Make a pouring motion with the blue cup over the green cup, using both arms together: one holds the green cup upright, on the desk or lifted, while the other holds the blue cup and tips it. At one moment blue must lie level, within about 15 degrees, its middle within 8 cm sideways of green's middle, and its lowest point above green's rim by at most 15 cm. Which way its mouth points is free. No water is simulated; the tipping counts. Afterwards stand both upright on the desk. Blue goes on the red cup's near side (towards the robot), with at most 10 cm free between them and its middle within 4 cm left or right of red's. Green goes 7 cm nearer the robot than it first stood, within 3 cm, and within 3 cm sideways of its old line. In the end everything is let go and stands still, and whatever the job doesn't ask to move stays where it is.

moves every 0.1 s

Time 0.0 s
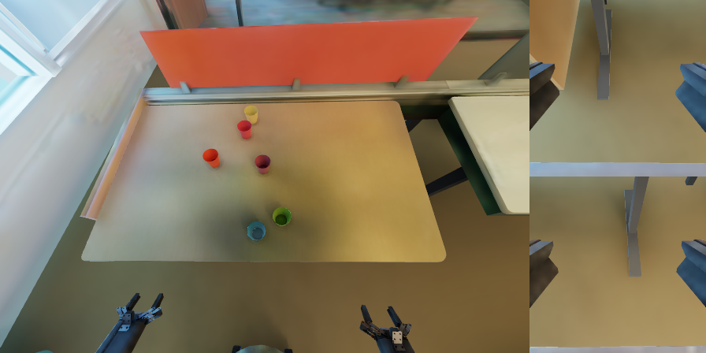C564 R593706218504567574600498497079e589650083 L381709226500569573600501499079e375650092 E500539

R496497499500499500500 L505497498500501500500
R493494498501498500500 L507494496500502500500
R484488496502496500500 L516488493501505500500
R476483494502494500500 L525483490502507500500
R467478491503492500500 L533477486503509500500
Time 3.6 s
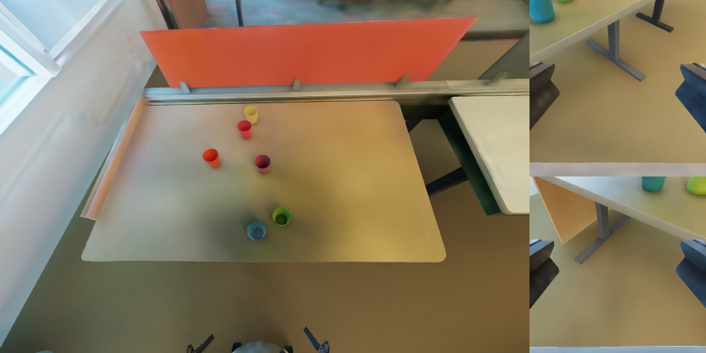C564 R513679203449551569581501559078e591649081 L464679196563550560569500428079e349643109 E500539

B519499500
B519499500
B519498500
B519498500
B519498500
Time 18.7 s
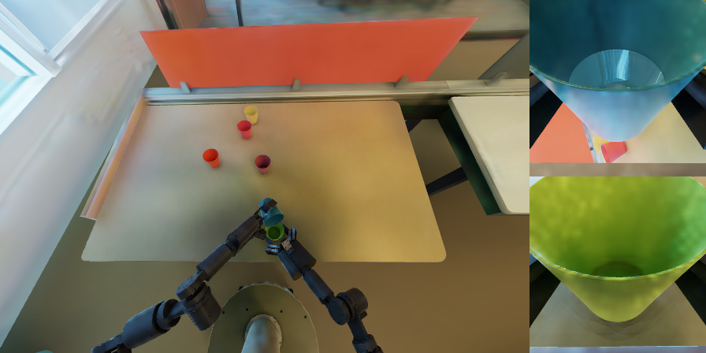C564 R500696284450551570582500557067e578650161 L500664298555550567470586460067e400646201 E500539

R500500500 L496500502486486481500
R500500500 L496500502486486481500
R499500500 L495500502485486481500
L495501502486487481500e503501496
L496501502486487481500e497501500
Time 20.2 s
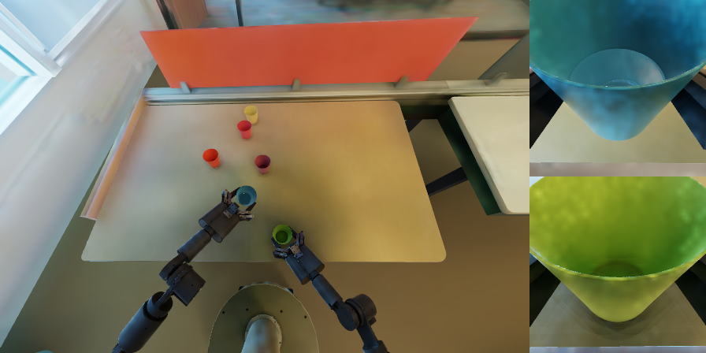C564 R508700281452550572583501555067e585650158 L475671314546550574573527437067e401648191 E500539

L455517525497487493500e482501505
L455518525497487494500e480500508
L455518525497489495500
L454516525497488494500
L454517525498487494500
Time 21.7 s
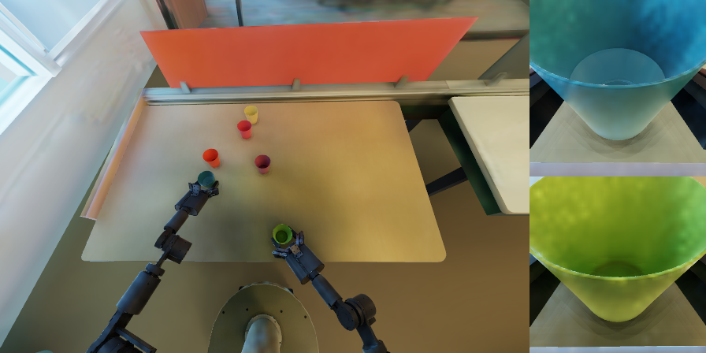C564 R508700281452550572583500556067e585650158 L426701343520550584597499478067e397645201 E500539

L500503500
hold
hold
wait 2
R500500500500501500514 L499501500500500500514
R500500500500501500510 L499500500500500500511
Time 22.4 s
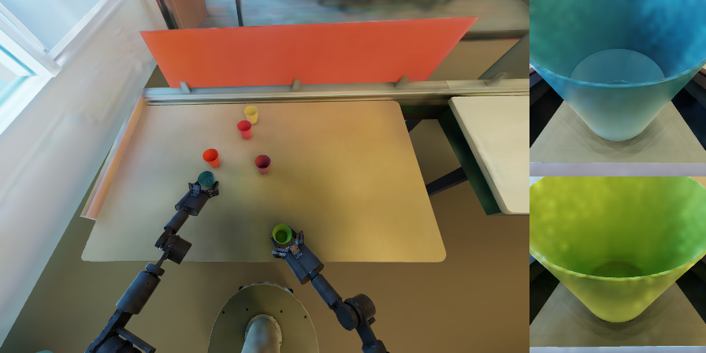C564 R508700281452550572583500555071e585650158 L426701343520550584597500477070e396645202 E500539

R500500500500500500509 L500500500500500500510
hold
hold
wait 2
R502500498 L499500497
R504500496 L499500494
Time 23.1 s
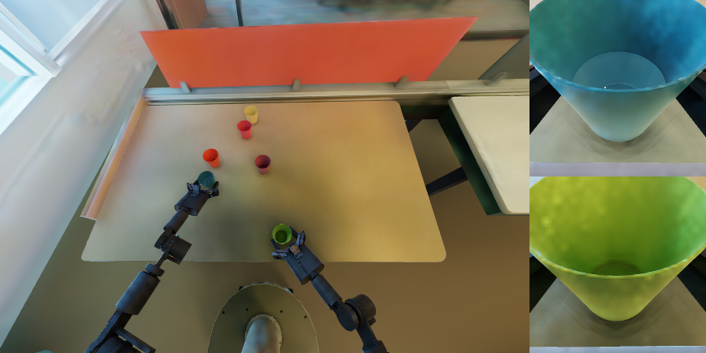C564 R508700281452550572583500555076e586649156 L426701343520550585597500477076e395645200 E500539

R508498490 L497498486
R511496484 L496496480
R516491477 L494493472e478509474
R519486473 L493489467e475509470
R518485474 L493487469
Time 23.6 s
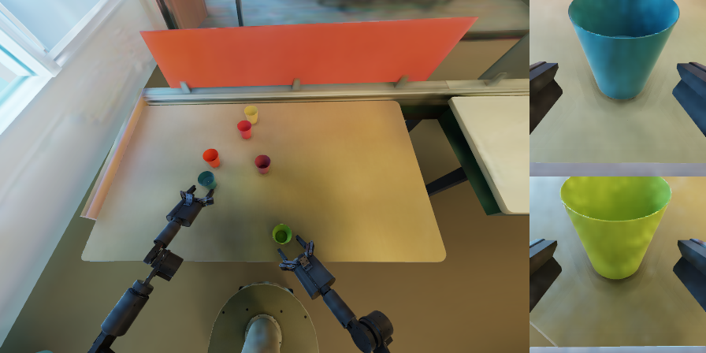C564 R515695270452550572583500555076e591648147 L423695331519549585597500477076e387649189 E500539

R516485477 L494485472
R511489484 L496490480
R507494490 L497494487
R504497495 L499496495
hold
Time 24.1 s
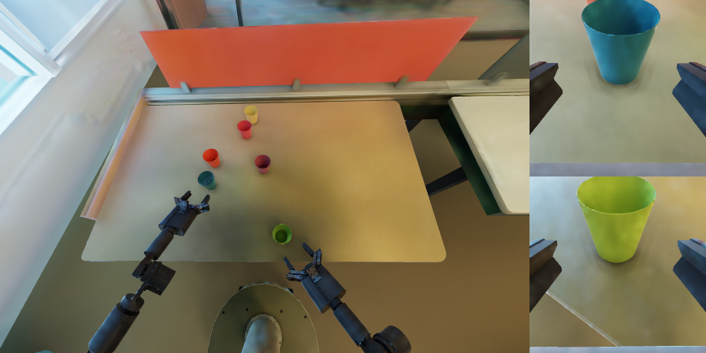C564 R519690264452550572583500556076e596646139 L421690323520549585597500477076e383650182 E500539

hold
hold
hold
hold
hold
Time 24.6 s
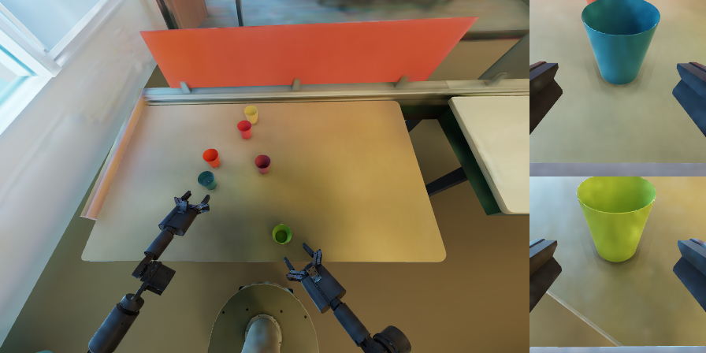C564 R519690264452550572583500555076e596646139 L421690323520549585597500477076e383650182 E500539

hold
hold
hold
hold
hold
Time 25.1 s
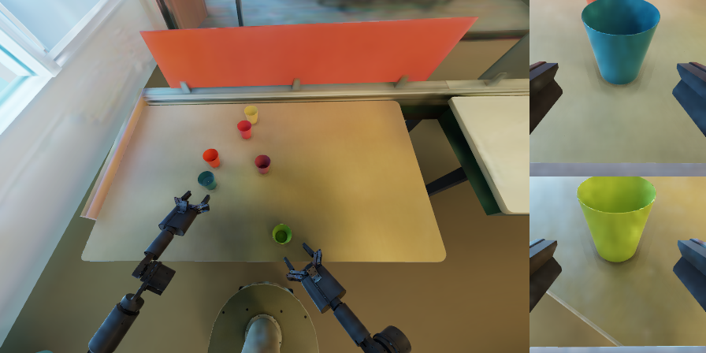C564 R519690264452550572583500555076e596646139 L421691323520549585597500477076e383650182 E500539

hold
hold
hold
hold
hold
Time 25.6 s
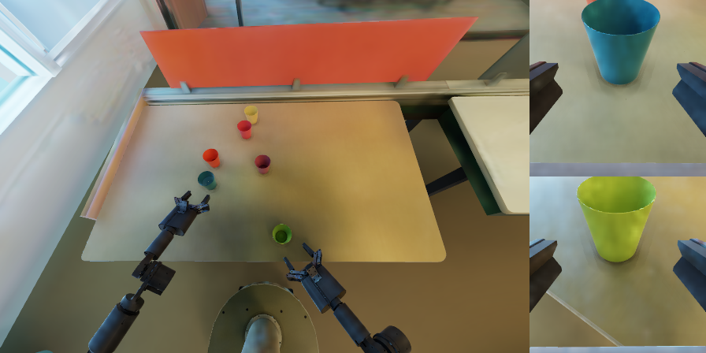C564 R519690264452550572583500555076e596646139 L421691323520549585597500477076e383650182 E500539

done
